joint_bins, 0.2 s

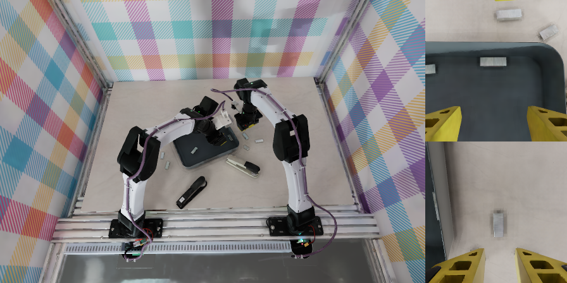R joints 21 131 117 -77 0 -8, 414 -145 72, -1 0 -100, 49 -87 0, 23. L joints -36 118 89 -34 16 26, 376 -25 73, 20 -48 -85, -91 -41 2, 53. Camera -164 2 951, 50 0 -87, -1 -100 -1

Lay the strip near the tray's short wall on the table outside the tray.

128 128 128 128 128 128 63 128 128 128 129 129 127 148
